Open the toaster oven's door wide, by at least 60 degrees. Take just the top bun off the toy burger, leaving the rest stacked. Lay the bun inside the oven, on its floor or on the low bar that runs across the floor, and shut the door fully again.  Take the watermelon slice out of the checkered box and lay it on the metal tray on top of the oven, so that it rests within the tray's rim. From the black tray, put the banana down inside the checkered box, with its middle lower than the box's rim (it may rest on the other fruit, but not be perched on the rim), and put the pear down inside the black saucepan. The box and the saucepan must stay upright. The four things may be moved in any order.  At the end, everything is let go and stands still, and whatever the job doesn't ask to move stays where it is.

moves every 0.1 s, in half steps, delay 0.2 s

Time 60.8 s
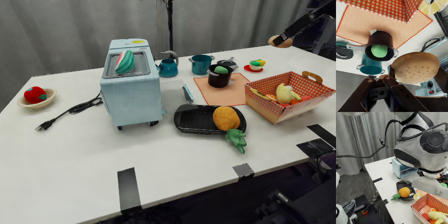C538 R581541392452577542431497428061e600428269

R332530548506460507490
R331538550506458507490
R333550551506458507490
R334558553506458507490
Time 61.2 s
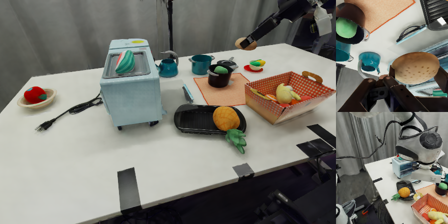C538 R558543394444575534446497416061e598429275

R336570553506458509490
R338578553504458509490
R342590554505458511490
R346598553504458509490
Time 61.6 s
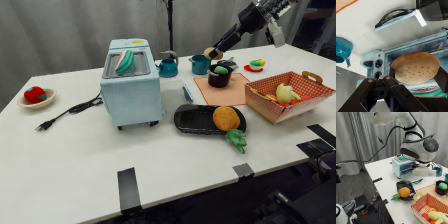C538 R531552397434573520470498405061e594436293

R360600551504462509490
R372600549504464507490
R392588546504470507490
R410576544502474508490
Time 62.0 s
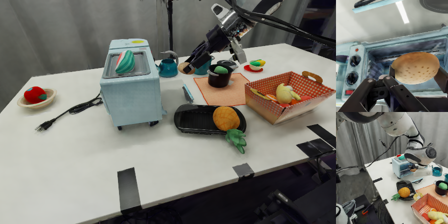C538 R509566399428570506491498400061e588448311

R439548539501484506490
R465522535503492503490
R482504529
R489492523
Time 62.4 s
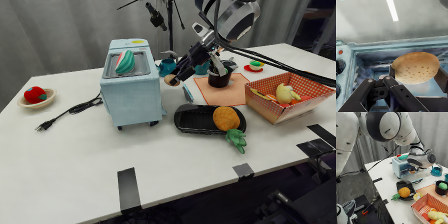C538 R497578402427568497503498400061e584459321

R492490516
R493492514
R494496510
R497500507
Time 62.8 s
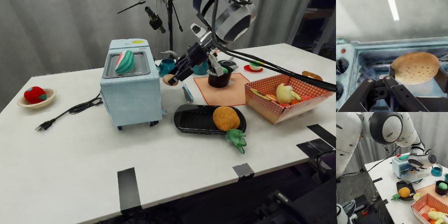C538 R496578404426567497504500400061e583462323

R501502504
hold
hold
hold
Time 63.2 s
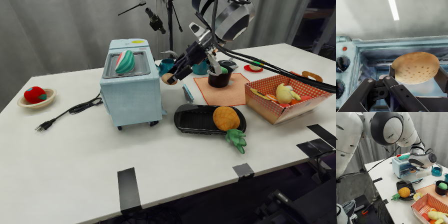C538 R495578405426567497505500400061e583462323

hold
hold
hold
R474510494
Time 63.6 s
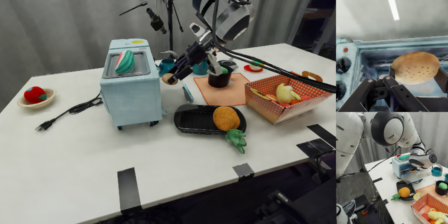C538 R496578406426567497504500400061e584463324

R446520490
R421532488
R407542491
R404548494
R407550499
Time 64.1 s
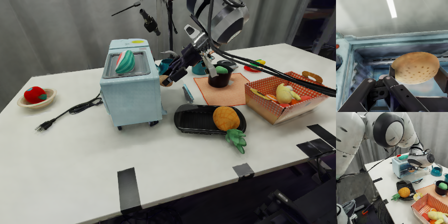C538 R490578403425566495505498400061e582464324

R417548503
R425546505
R442544507
R457544508
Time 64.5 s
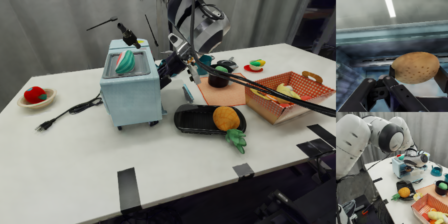C538 R475585400426567494506498400061e575471326

R474534512
R487524513
R495514514
R498508511
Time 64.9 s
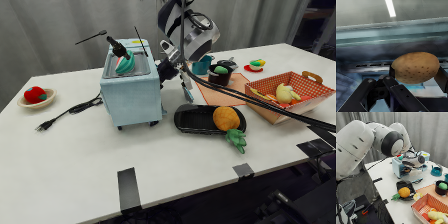C538 R468590399425566495506498400061e571477327

R497506507
R499506502
R498506500501500498516
R500504500500500500516
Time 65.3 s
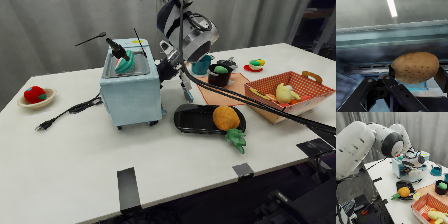C538 R468590401426567496504499400061e571478328

R502504501500500500516
R502504501500500500511
hold
hold
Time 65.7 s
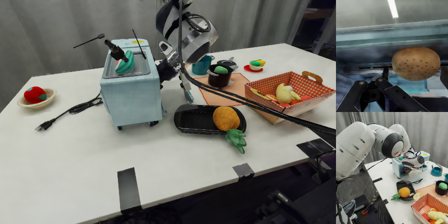C538 R468591401426567496504499400077e570478328

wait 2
R521484503
R538470505
R566452511
R589436510
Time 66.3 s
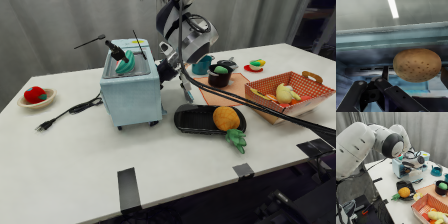C538 R468591402426567497504500400078e571478328

R613428508
R628424505
R639432515496504491487
R643442522494514483487
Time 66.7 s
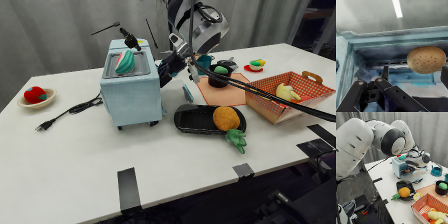C538 R479584409425567499501500400078e576473328

R632462530492528473470
R617476536490540465480
R605496545489546462460
R596510551490550459471
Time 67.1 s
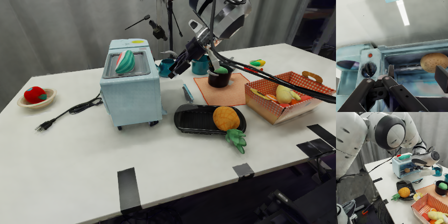C538 R499577418431572506491499400058e582466325

R581544549492542467468
R569572548494534475478
R549600542495520487482
R536622541496512493492
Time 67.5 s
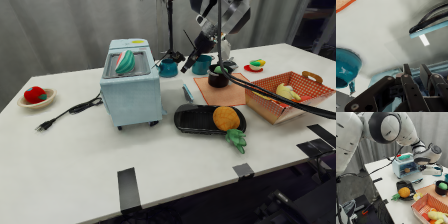C538 R514579428449584517468499405017e578465323

R507622531499506496490
R485612522
R461564507
R444518497
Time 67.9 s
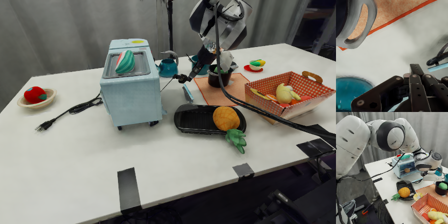C538 R520595432455587518461499408002e576473328

R449458493501496506500
R462414495502494508500
R465388492502484516500
R453368484501476522500
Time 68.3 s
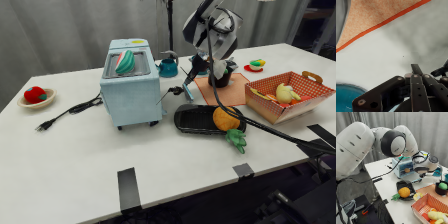C538 R515600432455587519462501407000e574479329

R434366472503468528500
R424372466503462530500
R411390461503460530500
R403404461501460533500
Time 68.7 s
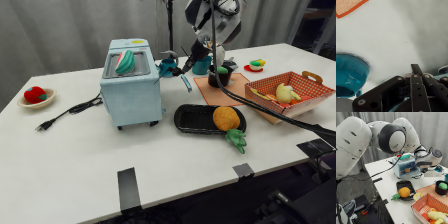C538 R509585434447583518470501405000e577473328

R393422464501462533500
R389436466501464533500
R395454473500472527500
R405468479499478523500
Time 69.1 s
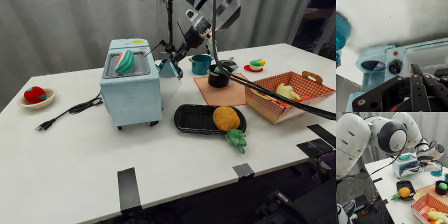C538 R497572430435575508488500401000e580471328

R421480486500484516500
R434486489501490512500
R455492492500492510500
R472494494500494508500
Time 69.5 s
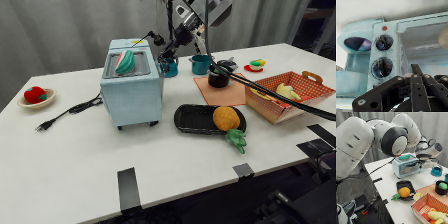C538 R485567428429570502496499400000e579474329

R485494497499496506500
R491494498499496506500
R491494496499496504500
R492494494499496504500
